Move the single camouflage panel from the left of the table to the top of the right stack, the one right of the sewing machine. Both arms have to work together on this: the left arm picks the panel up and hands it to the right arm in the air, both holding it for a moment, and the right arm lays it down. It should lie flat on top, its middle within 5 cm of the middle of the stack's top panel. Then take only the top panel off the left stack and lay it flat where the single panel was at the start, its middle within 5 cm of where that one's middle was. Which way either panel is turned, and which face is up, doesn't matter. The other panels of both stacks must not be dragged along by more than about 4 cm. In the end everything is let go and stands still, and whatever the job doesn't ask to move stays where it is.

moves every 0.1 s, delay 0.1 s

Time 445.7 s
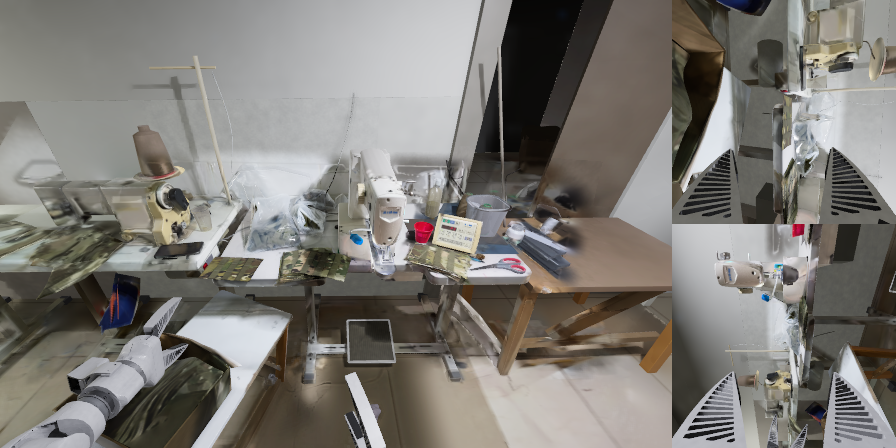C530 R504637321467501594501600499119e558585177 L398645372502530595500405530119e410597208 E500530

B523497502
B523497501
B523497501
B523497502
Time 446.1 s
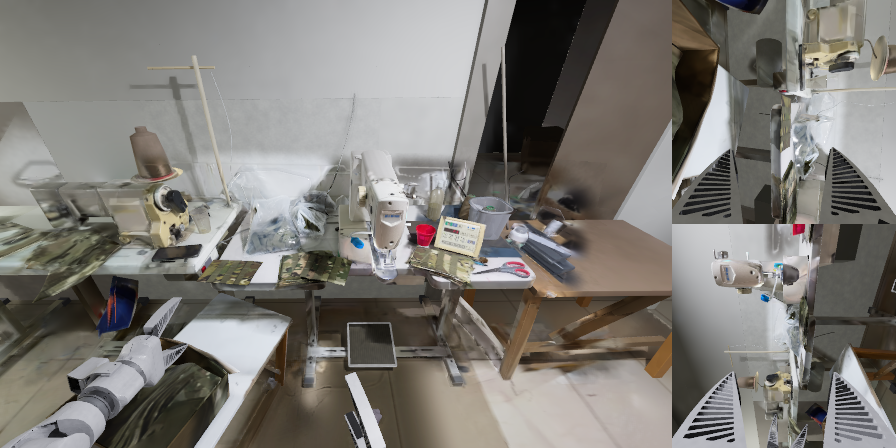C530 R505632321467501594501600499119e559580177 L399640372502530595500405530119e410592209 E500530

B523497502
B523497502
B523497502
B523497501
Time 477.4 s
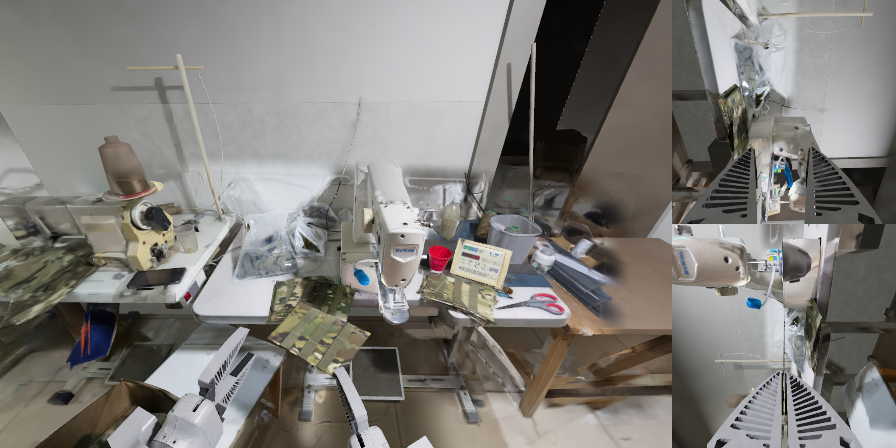C530 R498636335467500594501600500003e553590186 L452621341531499595500400499068e396571196 E500530

hold
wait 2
R503501499e501499499
R512504496501499499498e503498497
R526509492e505495495
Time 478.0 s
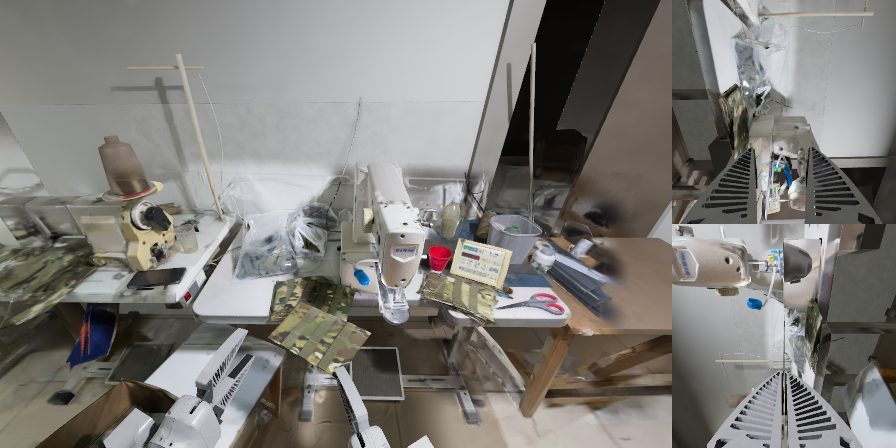C530 R499636335467500594501600501003e553590186 L452620340532499595500400499068e396570196 E500530

R538514485500498498498e508492491
R548514477501498498498e512489489
R557511470501497498498e514487487
R563507464501496498498e516484486
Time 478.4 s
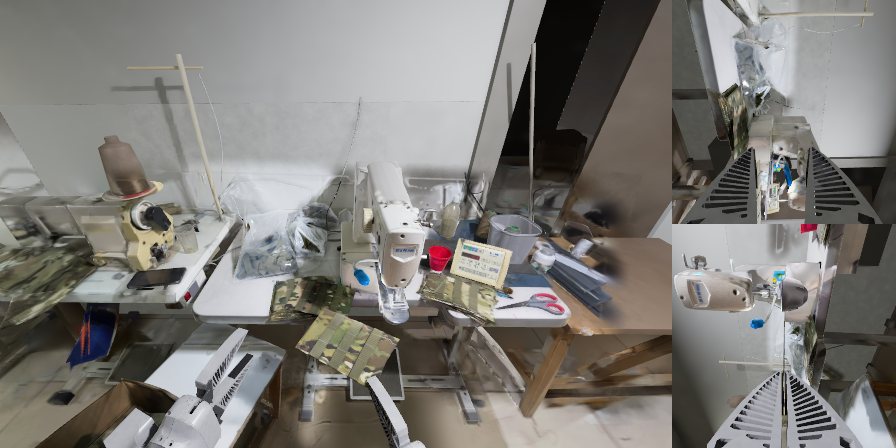C530 R517639330465497594504600504003e557587184 L452620340532499595500400499068e396570196 E500530

R566499459501496499498e518481485
R568491455500496500498e520479484
R567483453500496500498e521477484
R562475454500496501498e520477486
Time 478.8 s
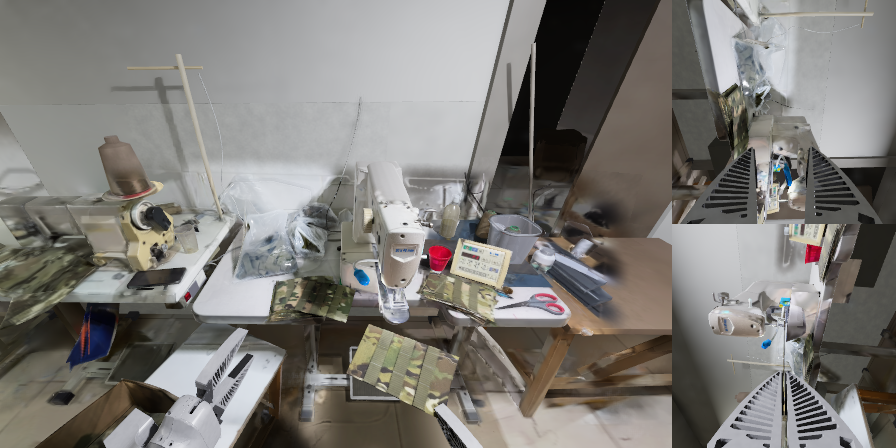C530 R546635316461495592506599508003e564581178 L452620340532499595500400499068e396570196 E500530

R555470458500496501498e519477487
R547468463500496501498e517478489
R538469469500497501498e515481491
R527475476500498502498e511485494
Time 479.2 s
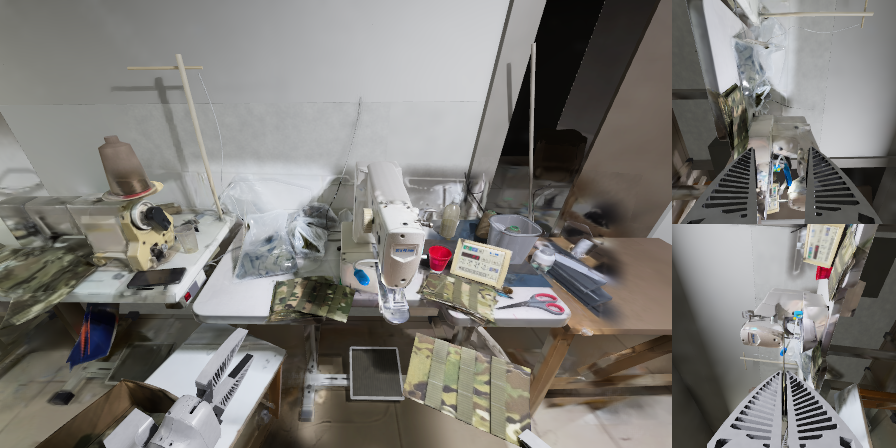C530 R568622301457493590506599511003e571573174 L452620340532499595500400499068e396570196 E500530

R515485485e507490496
R506495493e504496498
R502500497
hold
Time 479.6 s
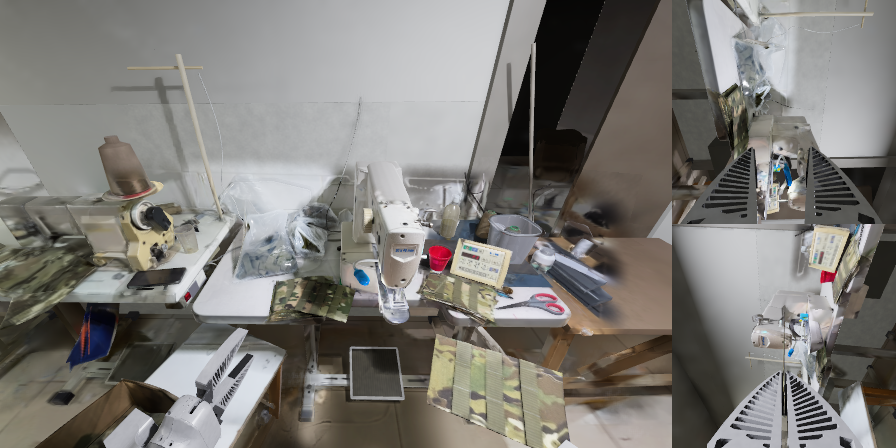C530 R574616296456492589504599511003e573570172 L452620340532499595500400499068e396570196 E500530

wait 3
R502502502e502503502
R507509509500501499498e501511506
R513518520500502497498e500523513
R520528531499504496498e498533521
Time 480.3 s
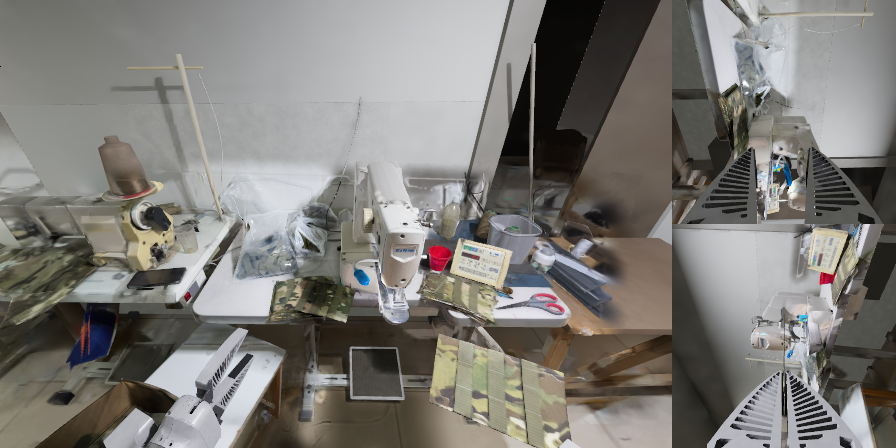C530 R576618298457492590505599511003e573572174 L452620340532499595500400499068e396570196 E500530

R525535540498506495498e497541528
R529539549498507496498e496547537
R532539558498507497498e497550546
R534537566498508498498e497550555
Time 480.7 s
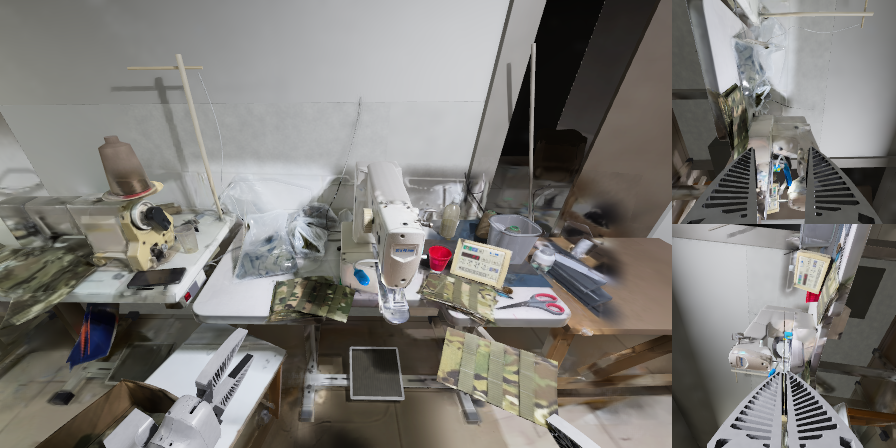C530 R587632313464496593511599508003e573587186 L452620340532499595500400499068e396570196 E500530

R533533572498509499498e496547561
R530529576498508501498e496542566
R526524578499507502498e497536571
R521518578499506504498e496529572
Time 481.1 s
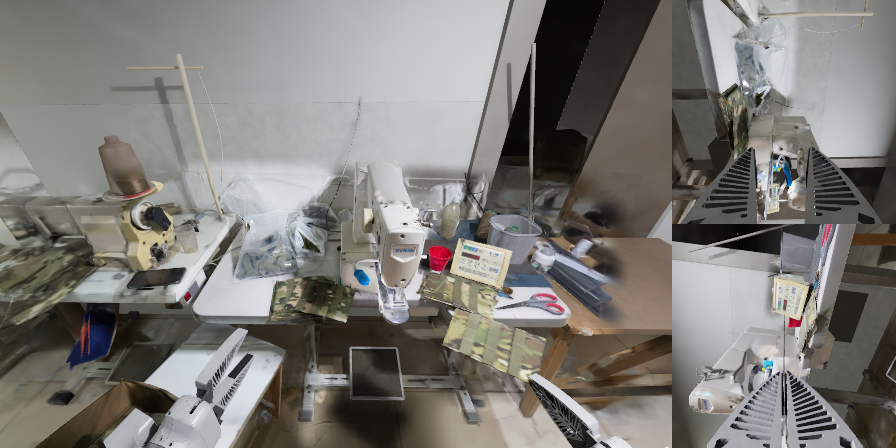C530 R600645339474500597511599503003e572604209 L452620340532499595500400499068e396570196 E500530

R514512575499506505498e495521569
R508506570499504505498e495514564
R503503563499502505498e497508557
R500500553499501504498e498504548
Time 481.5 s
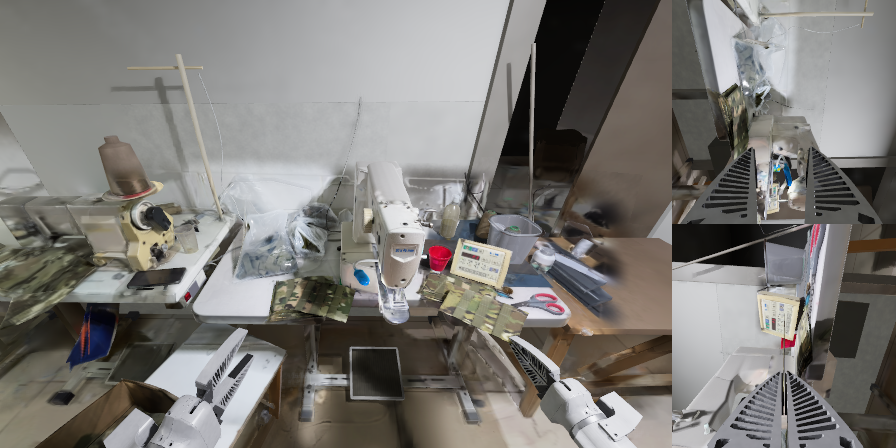C530 R606650366481500598505600501003e571612233 L452620340532499595500400499068e396570196 E500530

R498499540499501503498e497501536
R498499525e497500522
R498501512e498500510
R499503504
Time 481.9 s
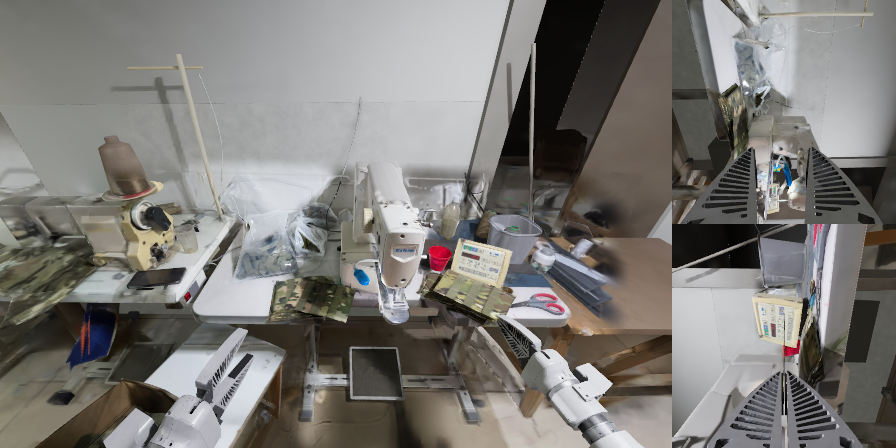C530 R606649379482499598501600501003e570613246 L452620340532499595500400499068e396570196 E500530

R499505502
R499505501
R499505501
R499503501
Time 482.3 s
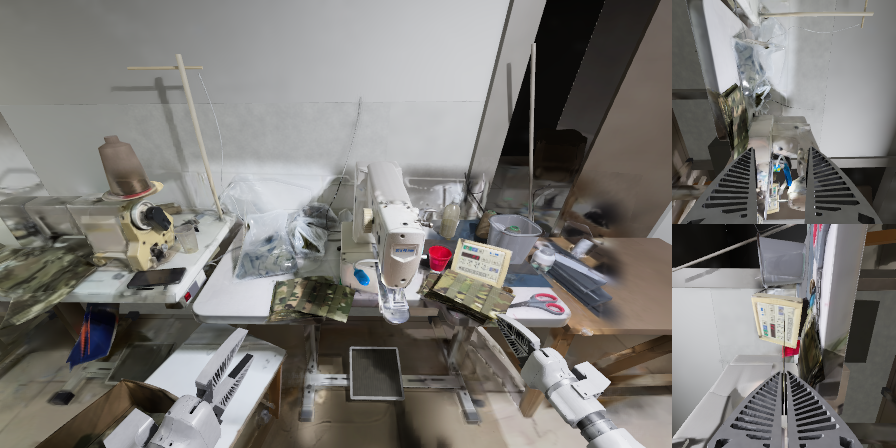C530 R606649380482499598501600501003e570613247 L452620340532499595500400499068e396570196 E500530

hold
hold
hold
hold
R499503503 L500500500500500500486
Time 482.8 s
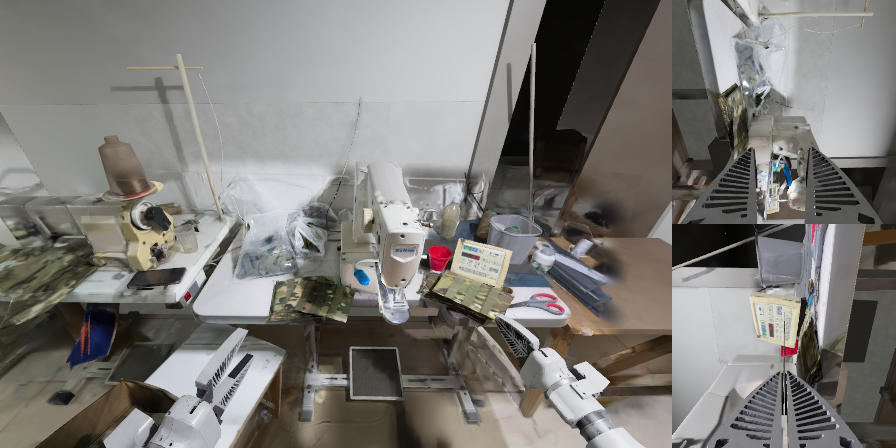C530 R605650380482500598501600500003e570613247 L452620340532499595500400499068e396570196 E500530

R498505506 L500500500500500500486
R498502505 L500500500500500500493
R499499505501500501498 L500500500500500500486
R499500506 L500499500500500500486
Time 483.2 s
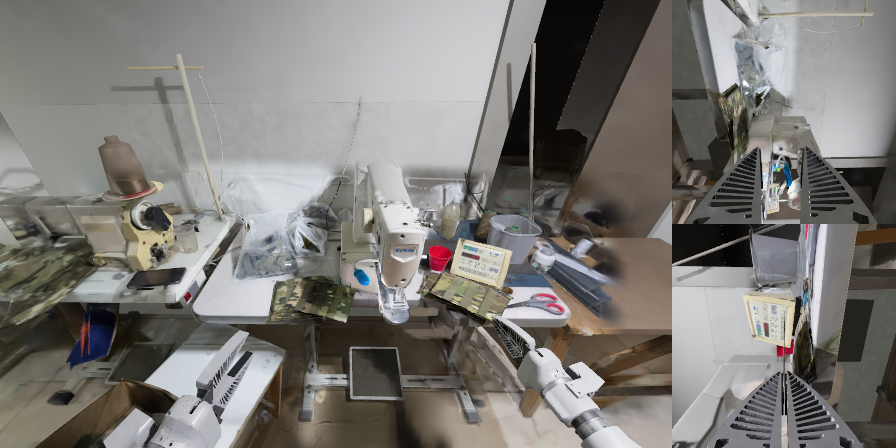C530 R605652381482502598501600499003e570613248 L452620340532499595500400499050e396570196 E500530

R498500506 L500499500500500500493
R499499506
R499500505
R500499505
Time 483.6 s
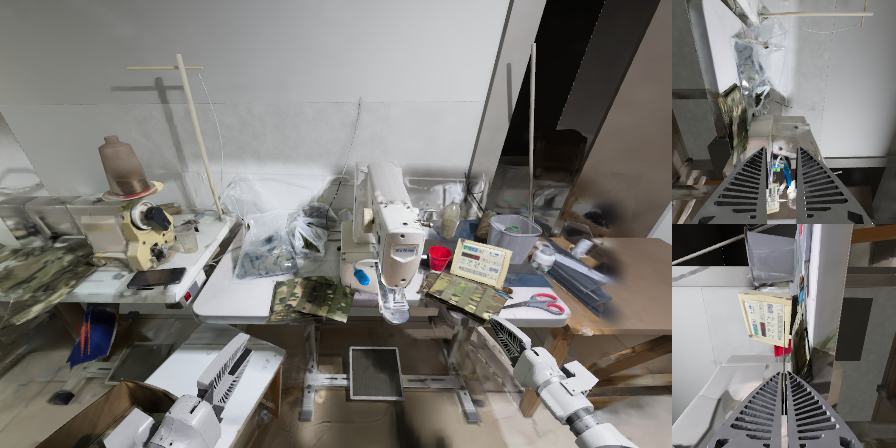C530 R604654383482502598500600498003e571613250 L452620340532499595500400499038e396570196 E500530

R500498504
R500498503
R500499502
R500499502
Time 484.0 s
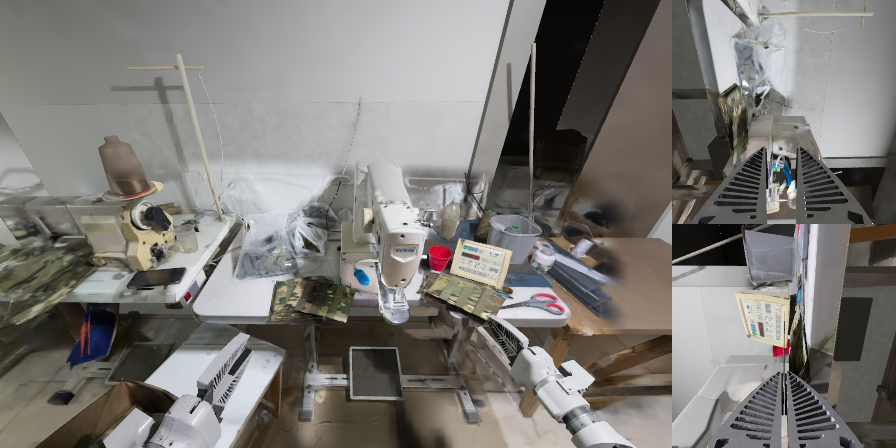C530 R604655384482502598500600498003e571612252 L452620340532499595500400499038e396570196 E500530

R500499502
R500499502
R500498502
R500498502
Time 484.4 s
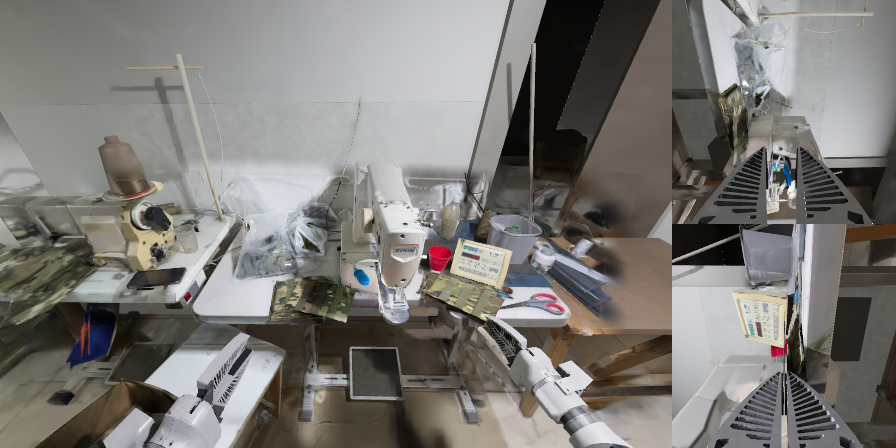C530 R604657385482502598500600498003e571612253 L452620340532499595500400499038e396570196 E500530

R500498502
R501498502
R501498502
R500498501
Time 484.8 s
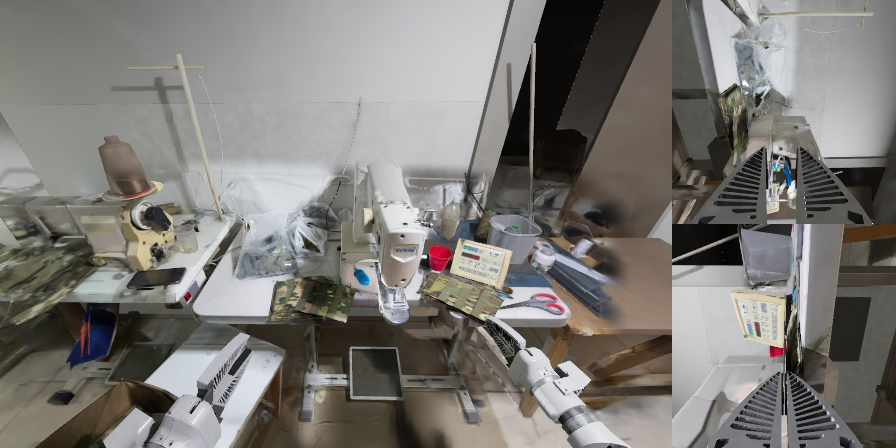C530 R603657385482502598500600498003e572612253 L452620340532499595500400499038e396570196 E500530

R500498501
R500499500
R500499500
R500500500
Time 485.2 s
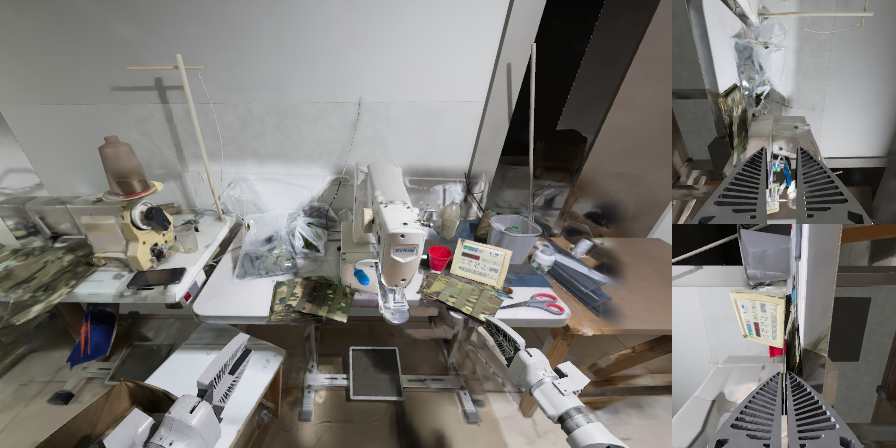C530 R603658385482501598500600499003e572612254 L452620340532499595500400499038e396570196 E500530

hold
R501498501
R501497501
R500497501
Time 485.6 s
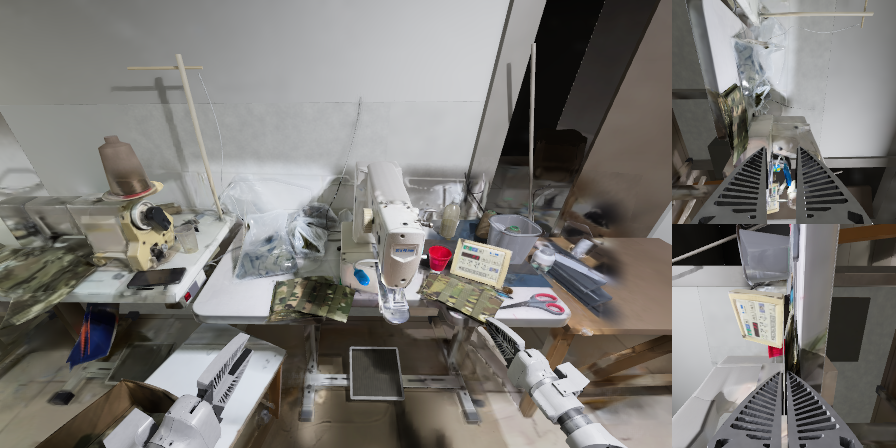C530 R604659385482501598500600499003e572612254 L452620340532499595500400499038e396570196 E500530

R500497500
R500497500
R500498500
hold
hold
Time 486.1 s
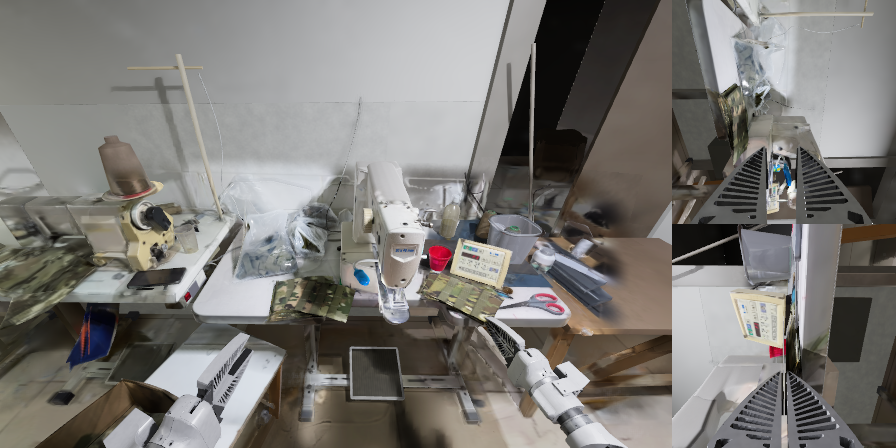C530 R603658385482501598500600499003e572612254 L452620340532499595500400499038e396570196 E500530

hold
R500499500499500500522
R500499500499500500522
R500502499499500500517
R501503499
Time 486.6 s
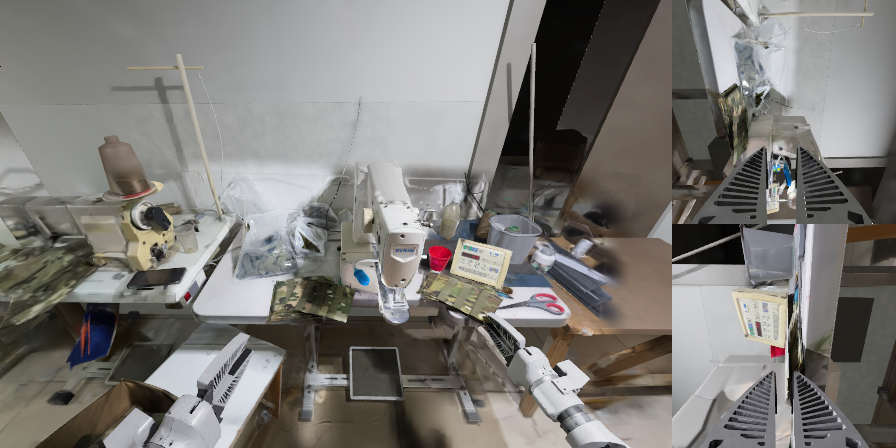C530 R603657386482501598501600500022e572612254 L452620340532499595500400499038e396570196 E500530

hold
hold
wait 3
R500500498
R500499497
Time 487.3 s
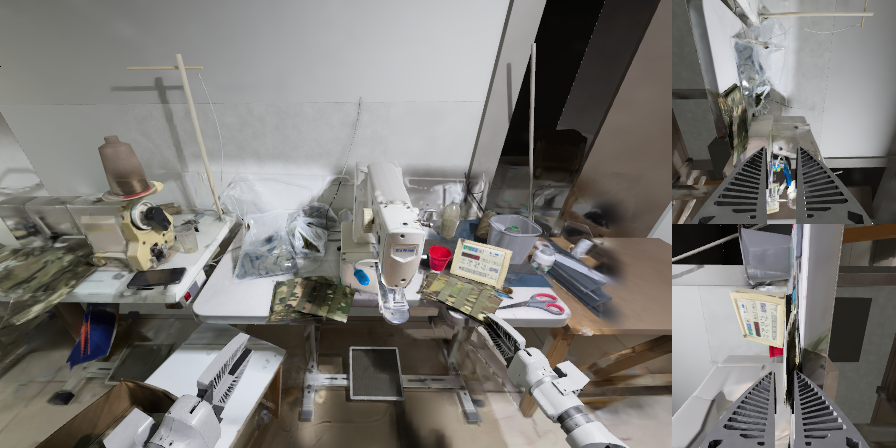C530 R603658385482501598501600499022e572612254 L452620340532499595500400499038e396570196 E500530

R502500492
R502500488
R502500487
R502498486
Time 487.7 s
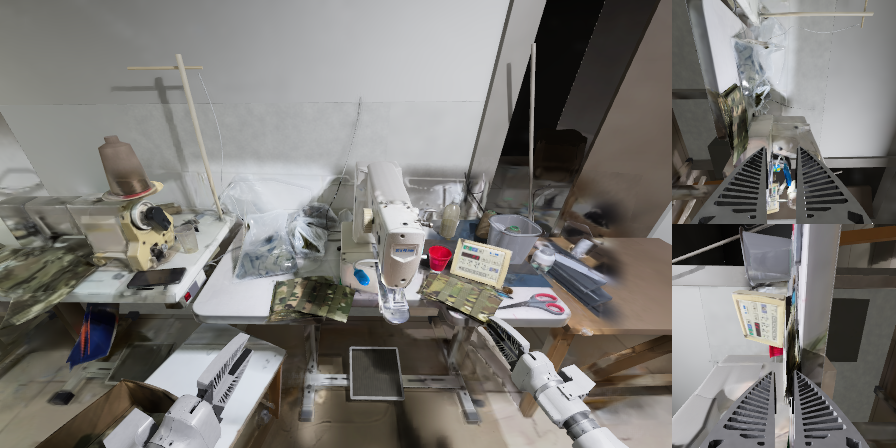C530 R604658382482502598501600499022e572612251 L452620340532499595500400499038e396570196 E500530

R502498485
R502498485
R501498489
R503489481
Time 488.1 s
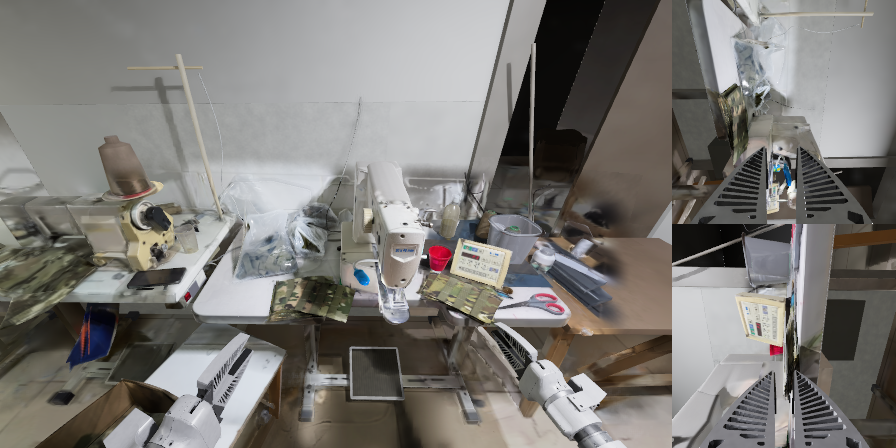C530 R606658377482502598501600498022e572613246 L452620340532499595500400499038e396570196 E500530

R505480471
R504479464
R503479462
R502483469
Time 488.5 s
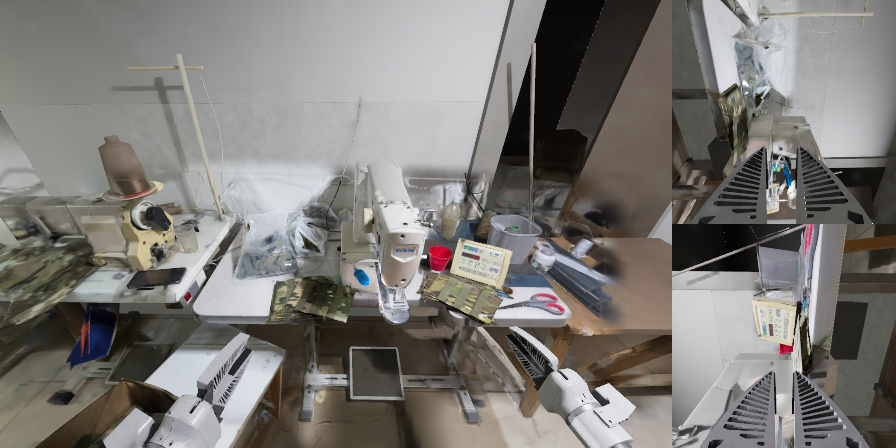C530 R608649366482501598501600499022e571613237 L452620340532499595500400499038e396570196 E500530

R501489476
R500495487
R499499495
hold
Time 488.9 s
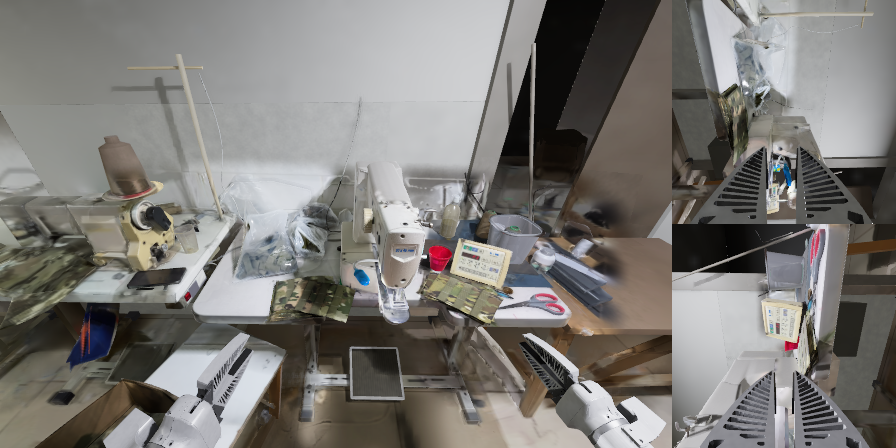C530 R609645359482501598501600499022e569612230 L452620340532499595500400499038e396570196 E500530

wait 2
L500502502e500503502
L502508507500499498500e502512508
L507516515500497495500e504524516
L511521525501496493500e506535525
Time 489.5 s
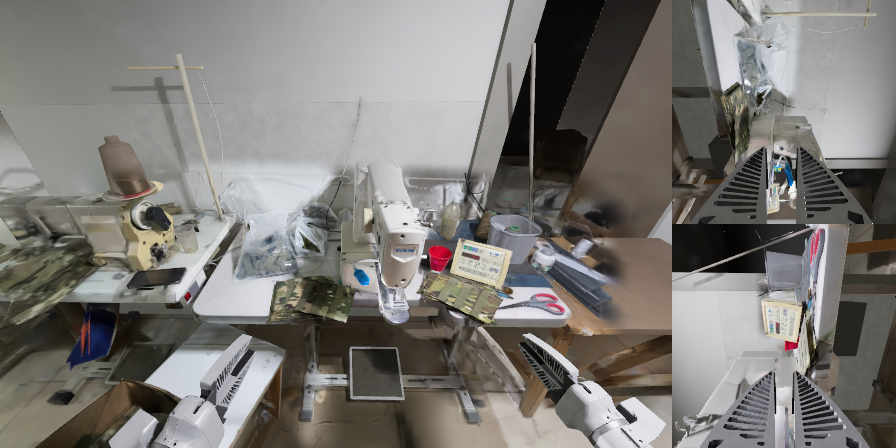C530 R609645359482501598501600499022e569612230 L453623341531499595497400500038e396573198 E500530

L516524533501496493500e508541535
L524527539501497494500e510544544
L532527542501499496500e511543552
L538526545501501498500e512540559
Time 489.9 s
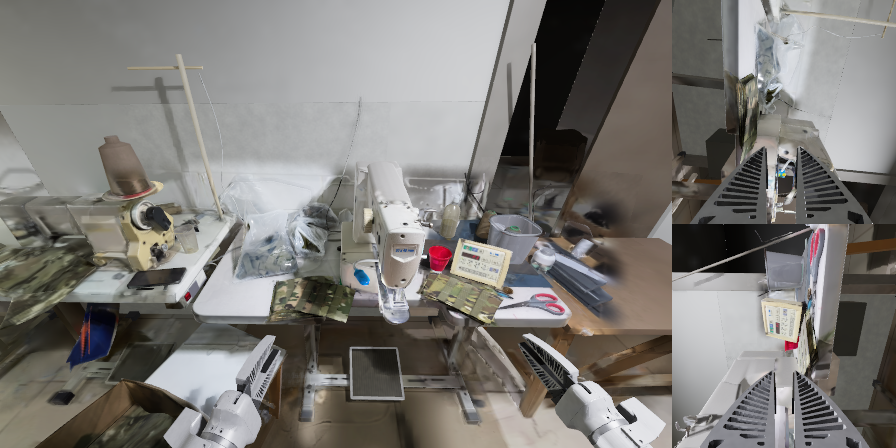C530 R609645358482501598501600499022e569612230 L464636351528498596487401502038e400588212 E500530

L542525546502502500500e513535565
L543522545502503502500e514528568
L539517544503503505500e513520567
L532512542504504507500e512513564
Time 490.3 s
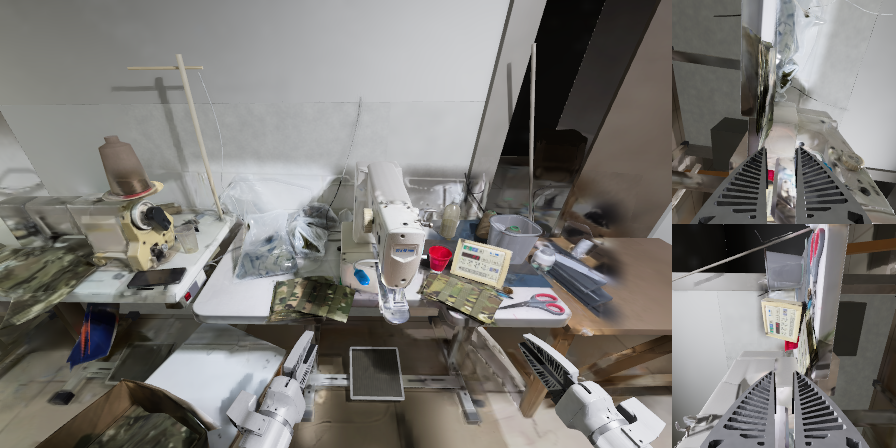C530 R609645358482501598501600499022e569612230 L483649365532500595486401504038e405600235 E500530

L524508539504504508500e510506557
L516505534504503509500e508502548
L509502527504501508500e507500536
L503499519503500505500e505499523
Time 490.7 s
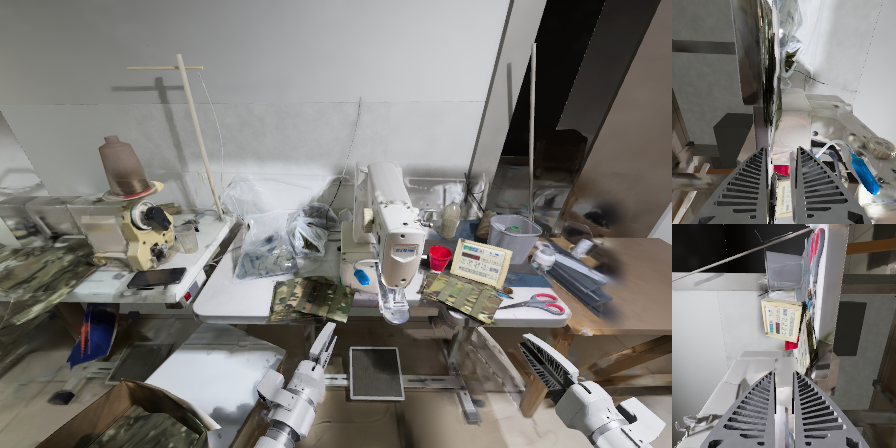C530 R609645358482501598501600499022e569612230 L494655376538500593497400502038e409603254 E500530

L500496510e502499511
L500496504
L499498502
L499498501
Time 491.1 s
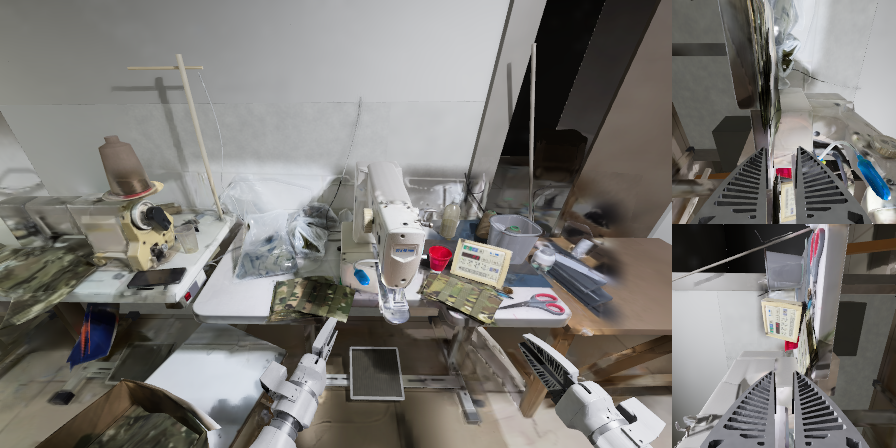C530 R609645358482501598501600499022e569612230 L494655379538500593500400500038e410603259 E500530

hold
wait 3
L501502502
L502505504
L503507507501501500500
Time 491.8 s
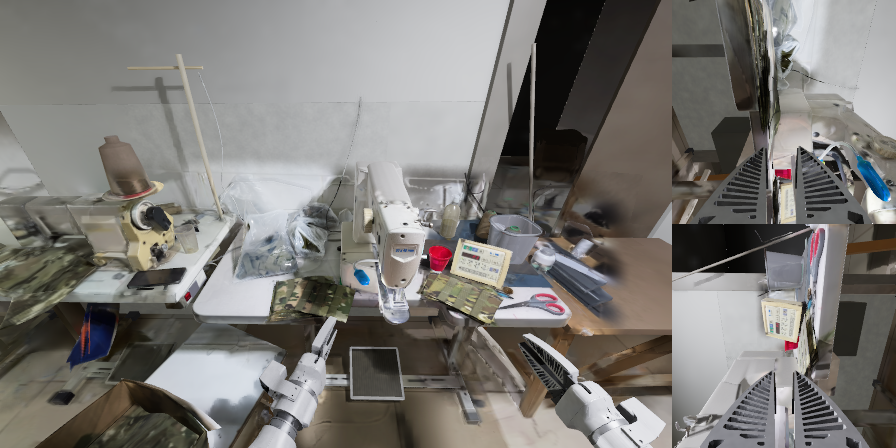C530 R609645358482501598501600499022e569612230 L494655380537499593500400499038e411603259 E500530

L506507508
L506507508
L506504505
L506502506500500499493
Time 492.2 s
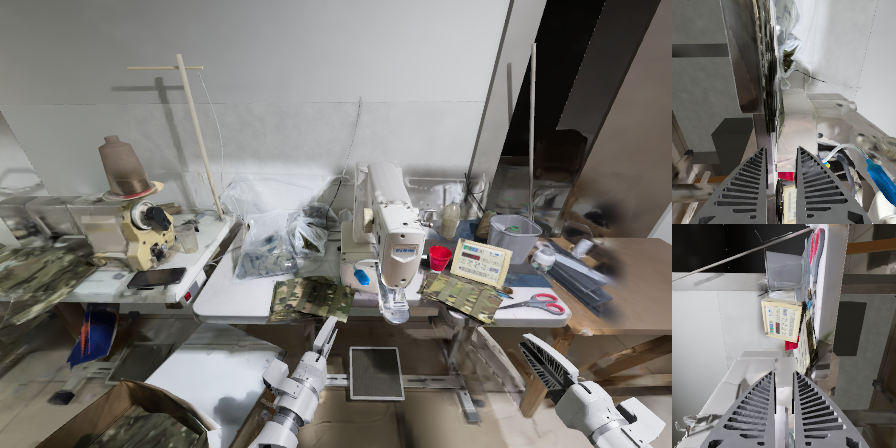C530 R609645358482501598501600499022e569612230 L495658383538499593500400498038e413604262 E500530

L506502506500500499493
L507502507
L506501506
L506501506
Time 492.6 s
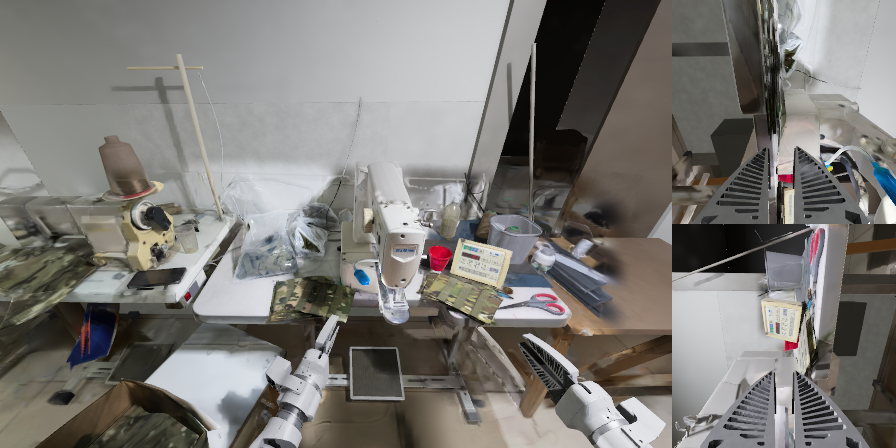C530 R609645358482501598501600499022e569612230 L496658386537498593500400498031e416605264 E500530

L505501504
L505501503
L505501503
L505501503
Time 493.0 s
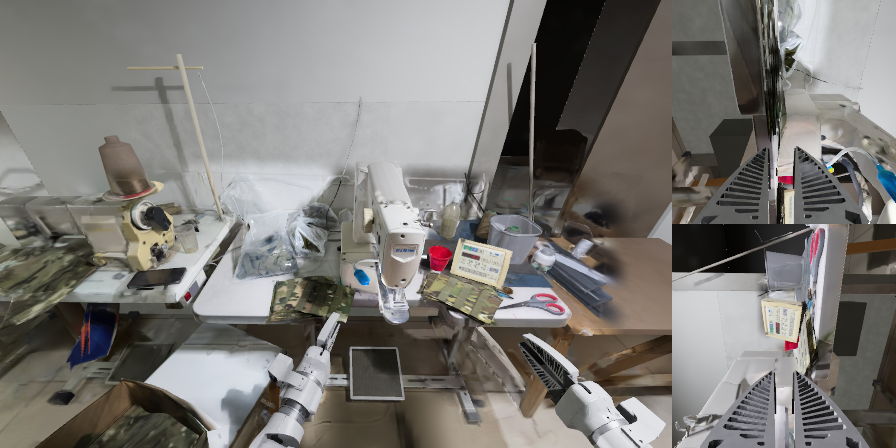C530 R609645358482501598501600499022e569612230 L496659388537498593500400498031e417605266 E500530

L505500503
L505501503
L505501502
L505501502
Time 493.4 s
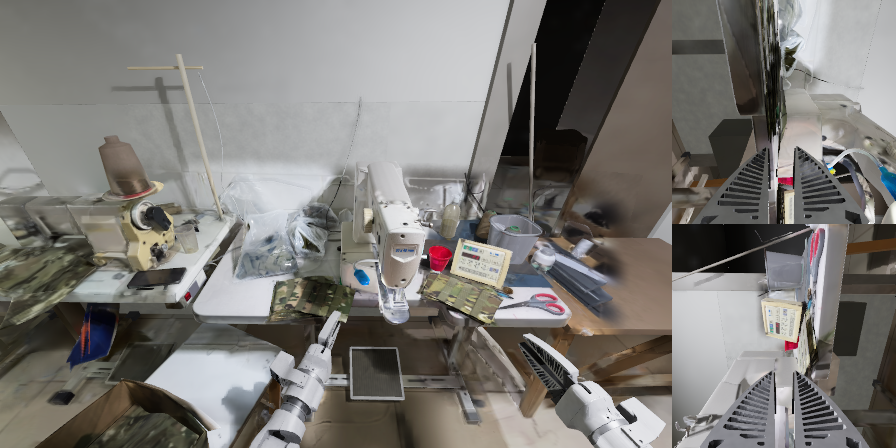C530 R609645358482501598501600499022e569612230 L497659389537498593500400498031e418605267 E500530

L504501502
L504501502
L504501501
L504501501
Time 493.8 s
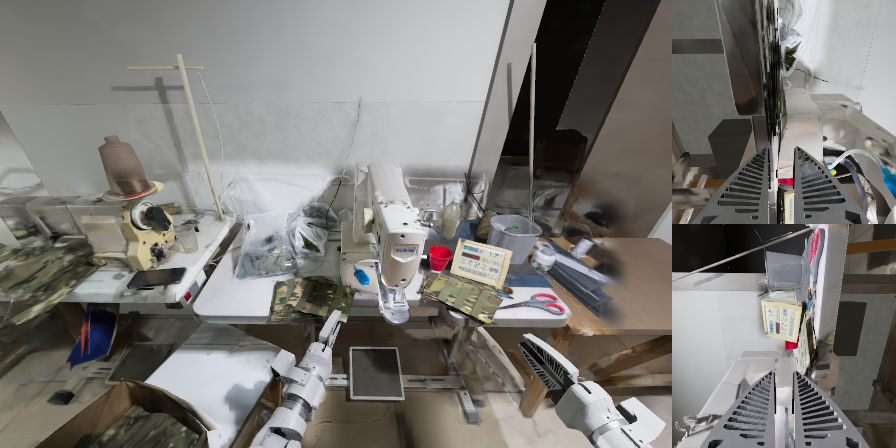C530 R609645358482501598501600499022e569612230 L497659390537498593500400498031e418605267 E500530

L504501500
L504501501
L504501501
L504501502
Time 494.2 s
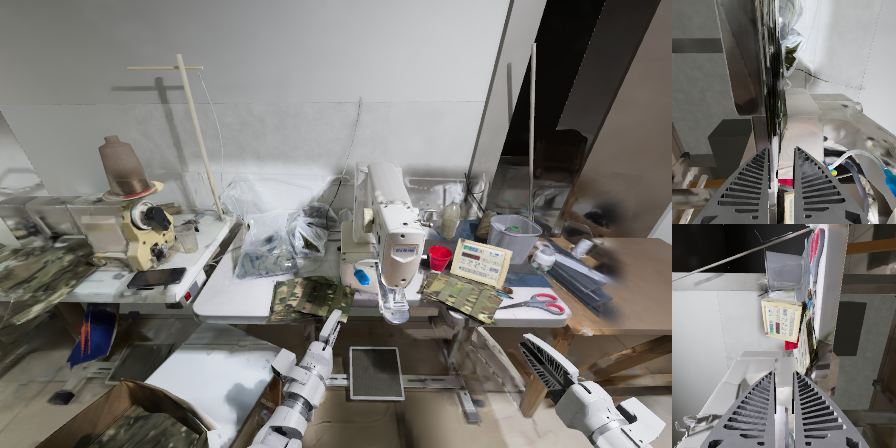C530 R609645358482501598501600499022e569612230 L498659391537498593500400498031e419605268 E500530

L505501501
L505501501
L504501501
L503501500500501499468
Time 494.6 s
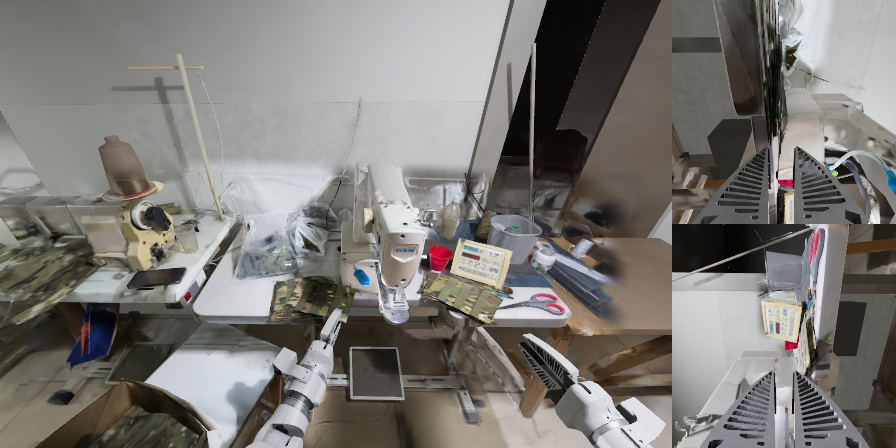C530 R609645358482501598501600499022e569612230 L498659392537498593500400498031e420605269 E500530

L503500499500501499468
L503500499499501500487
L503500499
hold
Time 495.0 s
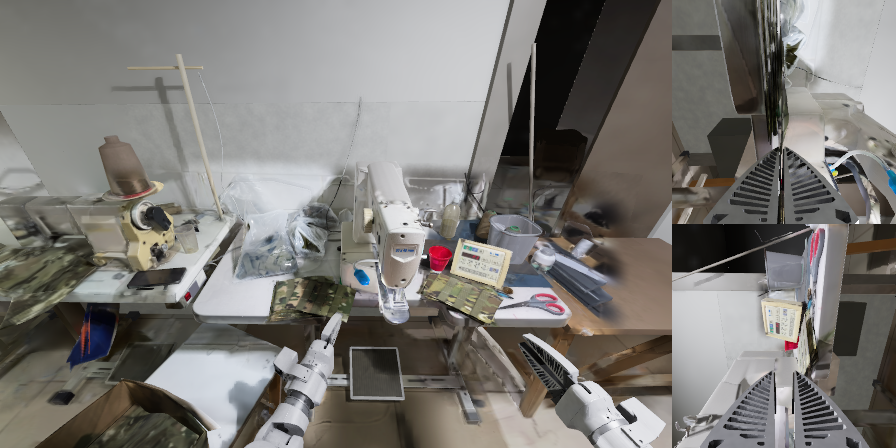C530 R609645358482501598501600499022e569612230 L499659392538498593499400499002e420605269 E500530

hold
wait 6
L500494499
L500489497
L492481495
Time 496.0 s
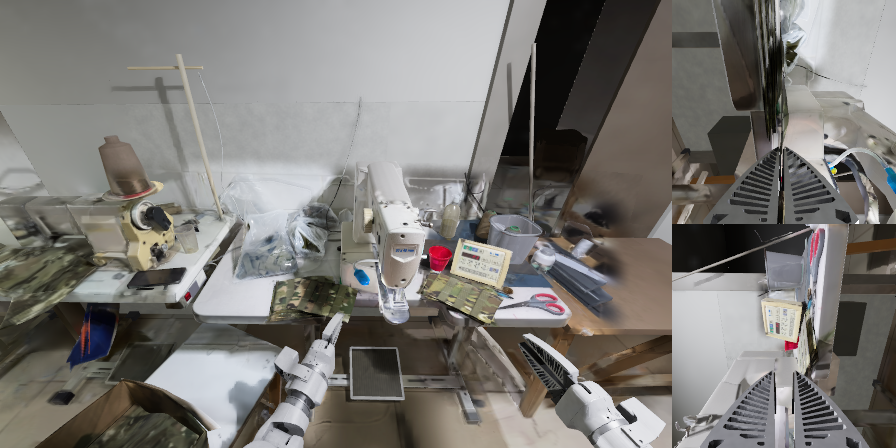C530 R609645358482501598501600499022e569612230 L500658391539499592499400499002e418605268 E500530

L485477493
L483483493
L485491495
L486495497
